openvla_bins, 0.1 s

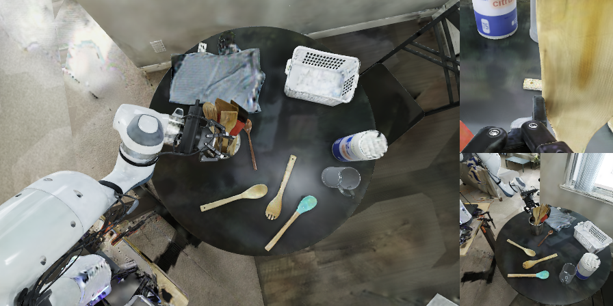R 0 -20 741, 88 24 40, -23 97 -7, 52. Camera 1005, 0 -8 -100

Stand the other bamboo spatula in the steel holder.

128 128 131 127 127 128 35
